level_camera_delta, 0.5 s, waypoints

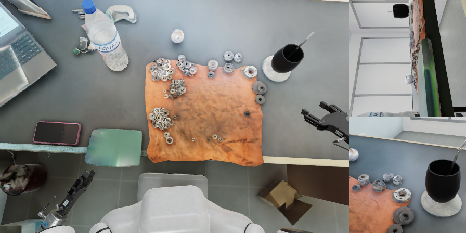R 438 573 160, -31 57 76, 93 2 37, 62. L -271 686 -37, 54 0 84, 0 100 0, 50. Camera 697, 2 97 23, 100 -2 0

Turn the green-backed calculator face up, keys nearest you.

L513499500500505500499
